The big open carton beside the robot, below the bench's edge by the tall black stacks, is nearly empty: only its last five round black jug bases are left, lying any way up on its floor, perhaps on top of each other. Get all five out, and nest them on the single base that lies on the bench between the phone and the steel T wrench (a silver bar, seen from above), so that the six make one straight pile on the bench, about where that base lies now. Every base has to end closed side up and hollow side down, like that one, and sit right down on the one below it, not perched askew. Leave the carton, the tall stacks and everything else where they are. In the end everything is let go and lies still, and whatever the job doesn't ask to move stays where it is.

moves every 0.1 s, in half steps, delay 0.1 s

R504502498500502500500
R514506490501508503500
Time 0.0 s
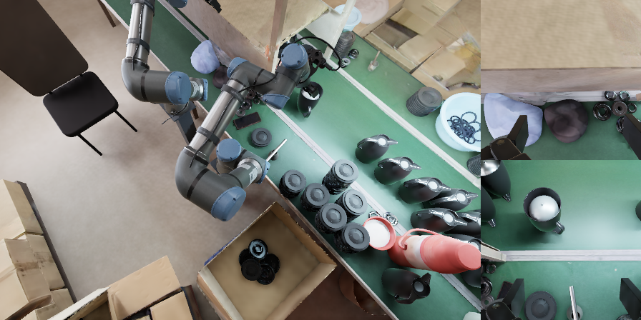C570 R561716406535589530565500424088 L463715522538588529564497423087

R529514479501520506500
R544522467502530508500
R561526454502540508500
R572534438503550509500
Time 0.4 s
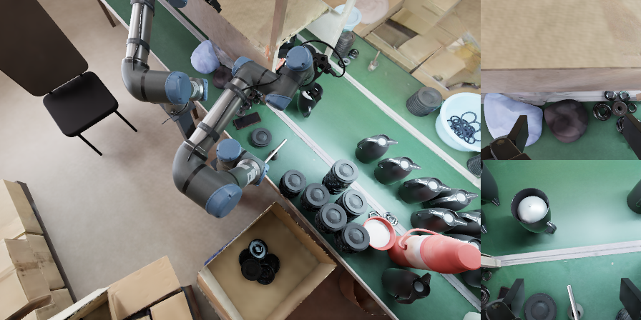C570 R568720400536590525551503414088 L463715522538588529564497423087

R583544419504560512500
R589552399505568513500
R591562378507574515500
R590566358510580514500
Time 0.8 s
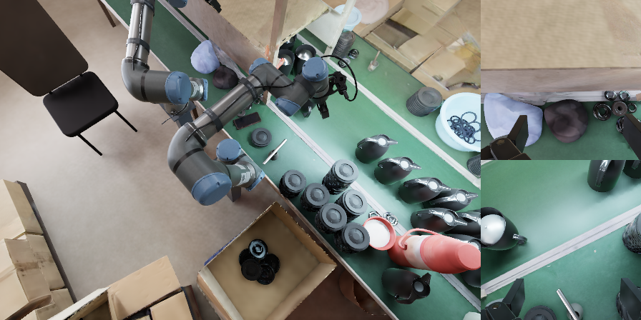C570 R584728383536592513512509401088 L463715522538588529564497423087

R584574335510584514500
R573582312511590515500
R556590291511594515500
R537596273514598515500
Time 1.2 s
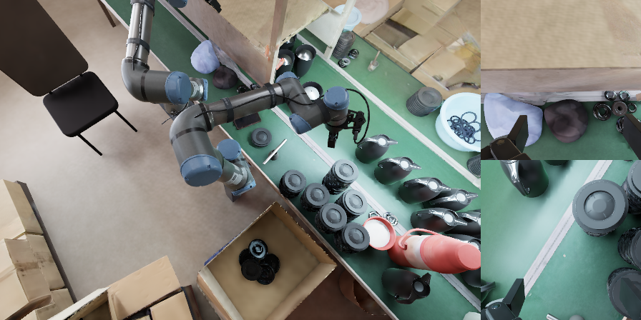C570 R598743351531595500457514411088 L463715522538588529564497423087

R514600260513600513500
R489604252514602512500
R459608249514602512500
R428610252515602510500
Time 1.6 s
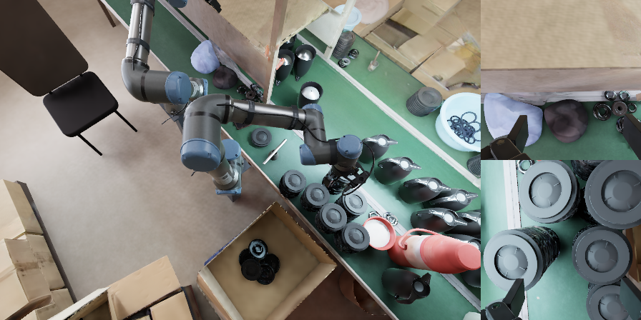C570 R597761306520598491412515456088 L463715522538588529564497423087

R401612260513602509500
R377612272514600507500
R358610291513596506500
R340606312514592505500
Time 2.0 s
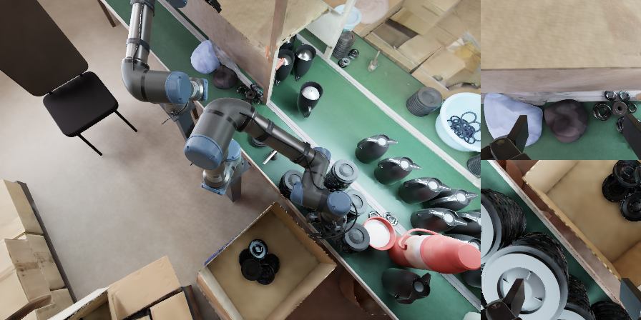C570 R577781264509599491402511518088 L463715522538588529564497423087

R330602335511588505500
R324598360512582503500
R329590385512576503500
R337582409511568502500
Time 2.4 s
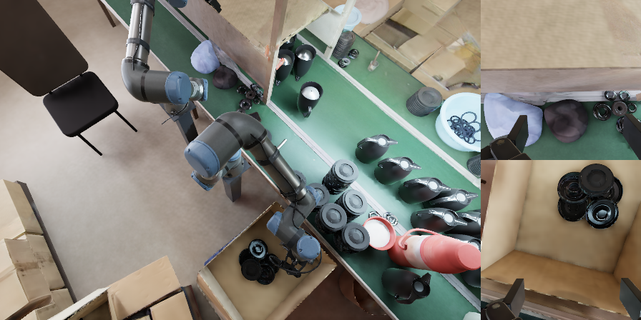C570 R545799237503600495425505566088 L463715522538588529564497423087

R352572430508560503500
R372560446506550502500
R394550464506542502500
R422538476504530501500
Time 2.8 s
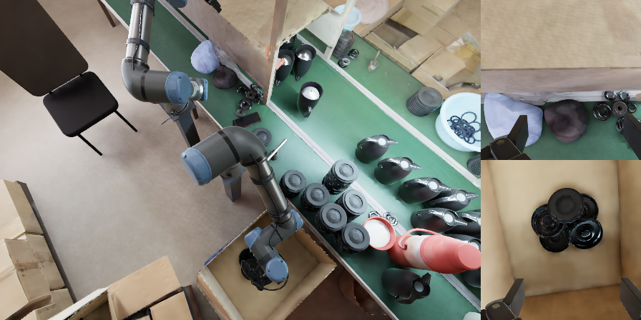C570 R521810226500600499451501587088 L463715522538588529564497423087

R454522485502518501500
R480510494500508500500
R496504499
hold
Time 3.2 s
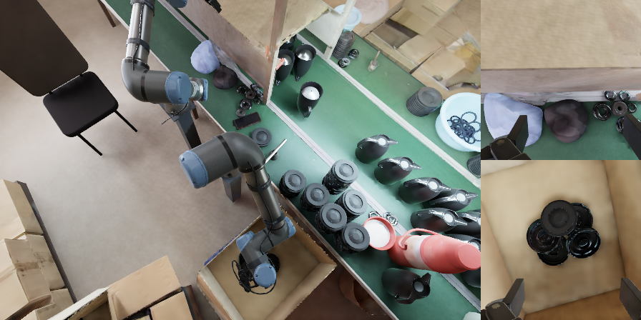C570 R515813225500600500458500591088 L463715522538588529564497423087

hold
hold
R499512497503500499500
R501540488507502497500
R501580477512506494500
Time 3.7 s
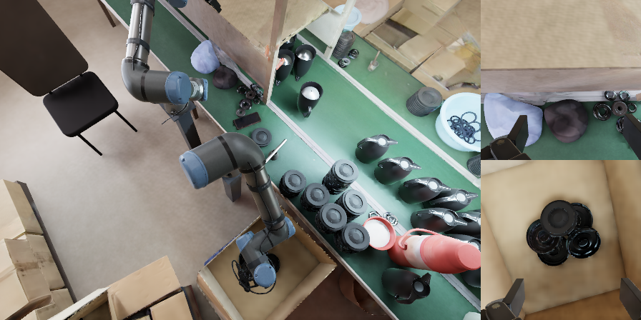C570 R515815224500600501459499591088 L463715522538588529564497423087

R500622468516510491500
R494660467521514490500
R488690472523516487500
R479710481525518485500
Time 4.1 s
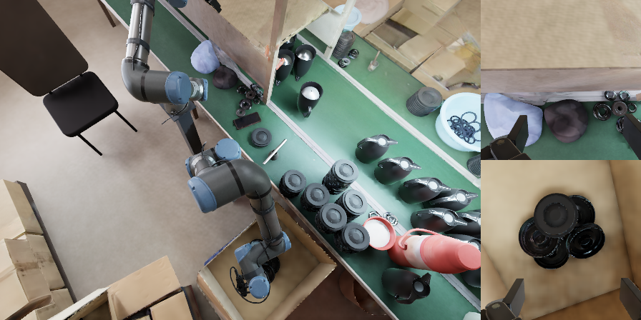C570 R514842219507599513466490593088 L463715522538588529564497423087

R473718496525518485500
R468718512525518485500
R465704527522516486500
R467676533516516487500
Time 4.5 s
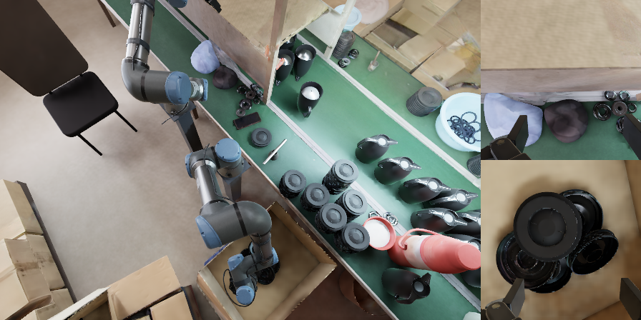C570 R509881220518595527475478594088 L463715522538588529564497423087

R474636531514512490500
R484586523509508494500
R492538509505502496500
R498508503
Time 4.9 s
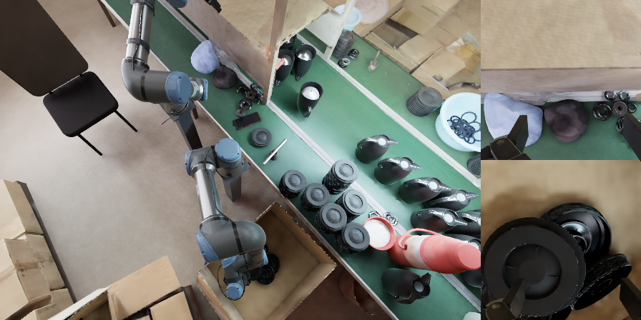C570 R505899225524592531479473594088 L463715522538588529564497423087

hold
hold
hold
R503502499500500500460
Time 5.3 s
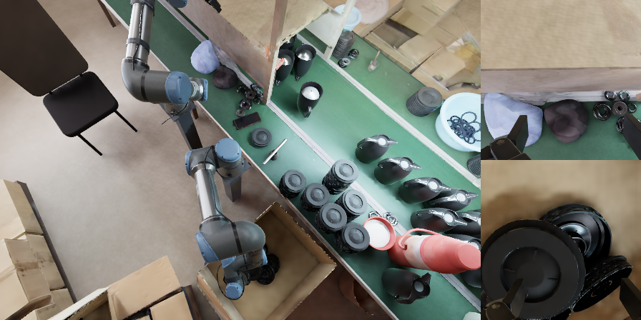C570 R505899225524592532479473594088 L463715522538588529564497423087

R503504499499500502460
R504504501499500502460
R504504501499500502460
R503504502502500501475
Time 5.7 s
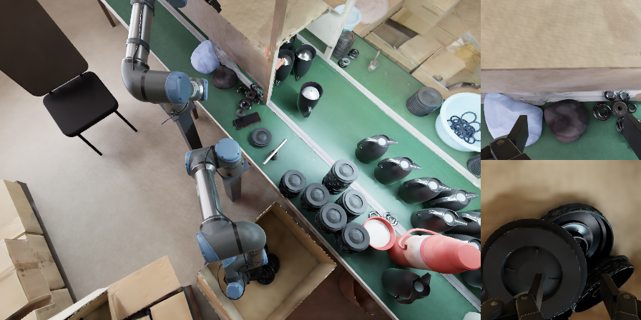C570 R506900225524592531479474594046 L463715522538588529564497423087

R503506502502500501486
R502504501
R503504502
R503504499
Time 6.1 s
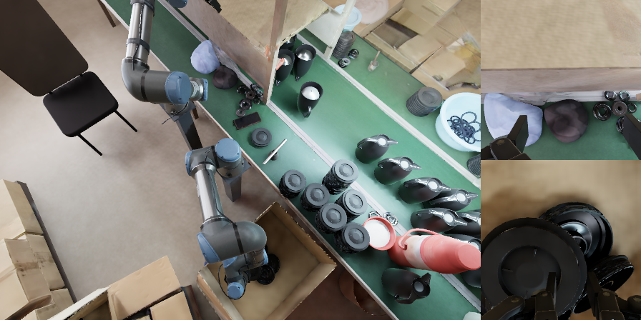C570 R506900225523592532479473594032 L463715522538588529564497423087

R503506502
R502506501
R502506501
R502506501
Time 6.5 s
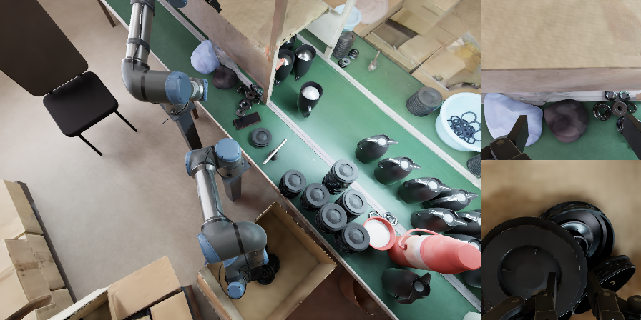C570 R507901226523592532479473594032 L463715522538588529564497423087

R503504499
R503504499
R503504499
R502506501
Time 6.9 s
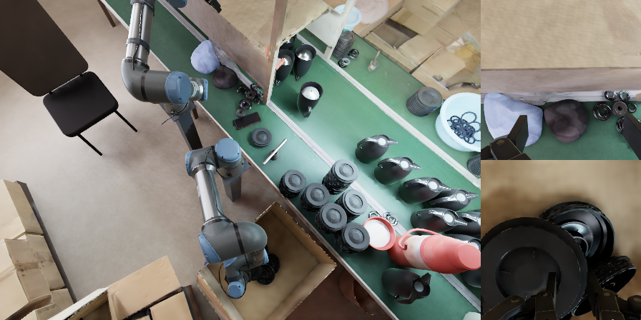C570 R507902226523592532479473594032 L463715522538588529564497423087

R502504501
R502506501
R502504501
R502504501
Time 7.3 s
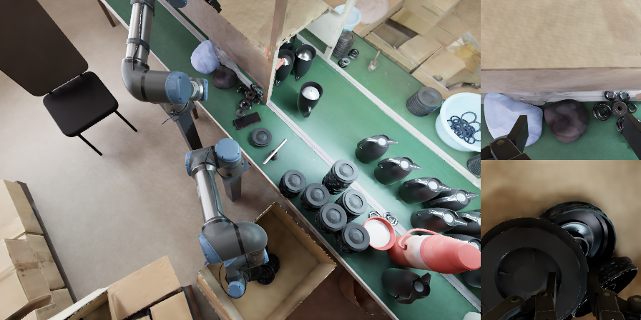C570 R507903226523592532479473594032 L463715522538588529564497423087

R503504499
R503506499
R502506501
R502504501
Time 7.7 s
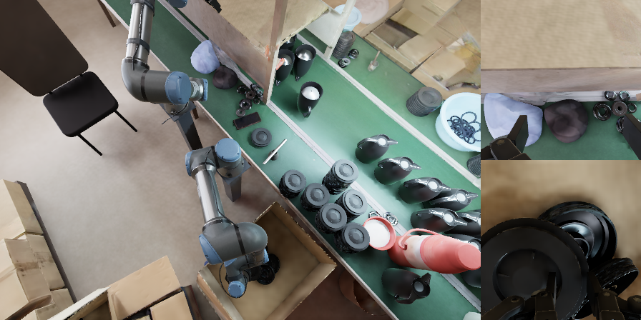C570 R507904226523592532479473594032 L463715522538588529564497423087

R502504501
hold
hold
hold
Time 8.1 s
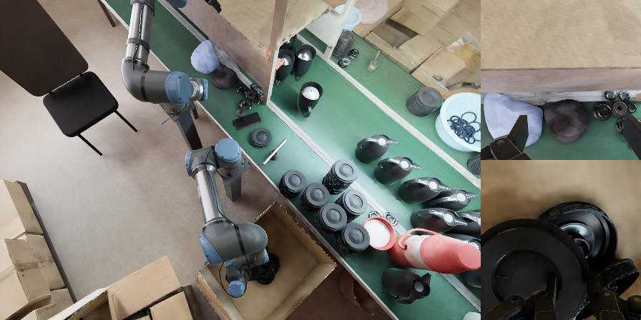C570 R507904227523592532479473594032 L463715522538588529564497423087

hold
R500500500499498502469
R500498500499498502469
R500498500502500501470
R500498500500500500480
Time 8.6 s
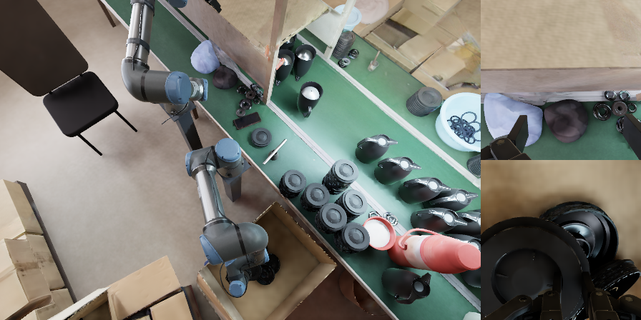C570 R508904227522592532478473594021 L463715522538588529564497423087

R501498498500500500480
R500500500500500500480
hold
hold
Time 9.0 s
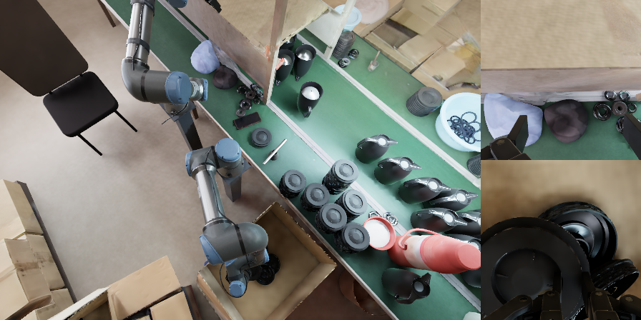C570 R508904227523592532479472594021 L463715522538588529564497423087

hold
hold
R498488499
R498476499
R500450500
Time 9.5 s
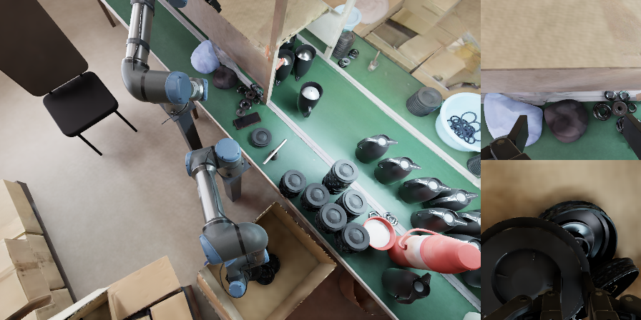C570 R508902226523592532479472594021 L463715522538588529564497423087

R501434503
R501402503
R502384504
R505370506
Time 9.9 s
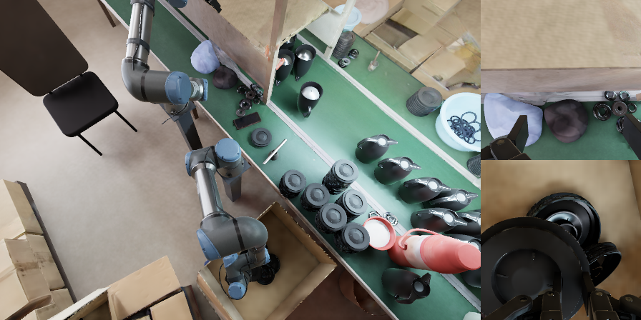C570 R508887226523592532479472594021 L463715522538588529564497423087

R510370510
R516372516
R520372521
R524376529498496499490
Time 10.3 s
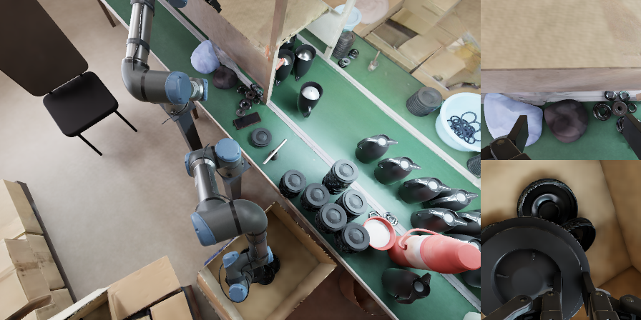C570 R510863229523592532479472594021 L463715522538588529564497423087

R527378531496492499490
R532384539491478496490
R533390540486468495490
R534404543483460493490
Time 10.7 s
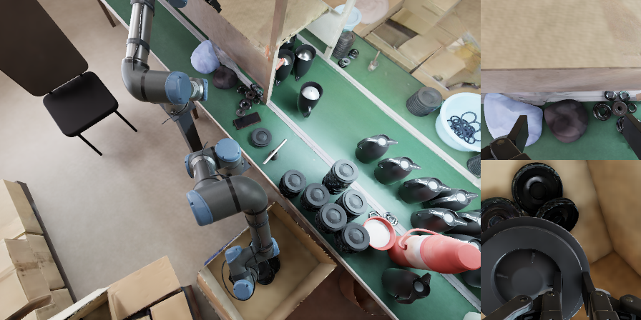C570 R515842235521593530468478592021 L463715522538588529564497423087

R532414542482460495490
R528426544483458496490
R528430544483458496490
R528438544486458495490
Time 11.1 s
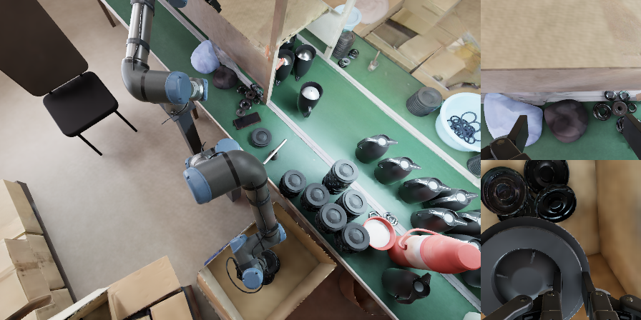C570 R521827242517596524445489583021 L463715522538588529564497423087

R528440544486458495490
R528446544485458497490
R528448544484458499490
R528452544486458500490
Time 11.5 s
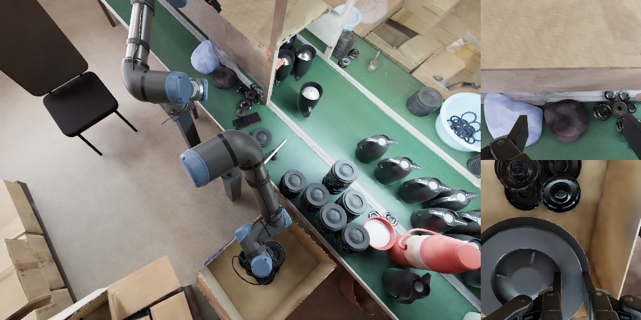C570 R526817250514597519425498566021 L463715522538588529564497423087

R528452544487458498490
R527454545488456499490
R527456545488456499490
R527458545489456502490
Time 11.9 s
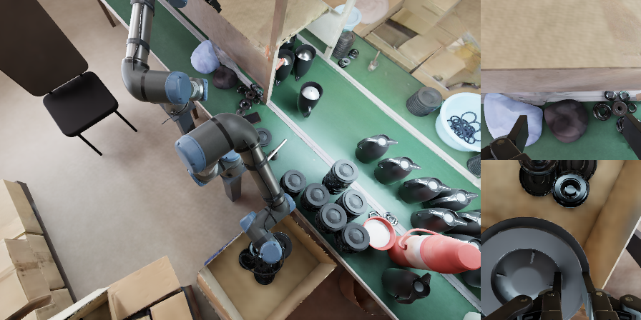C570 R531808257510599514410503543021 L463715522538588529564497423087

R526458547488458499490
R526458547490458500490
R526458547490456500490
R527460545491456503490
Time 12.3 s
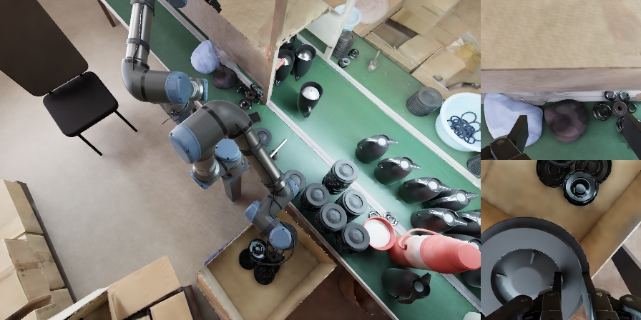C570 R536800265507599509402505517021 L463715522538588529564497423087

R528460548491456503490
R528460548491456503490
R528460551492456502490
R528458551493456503490
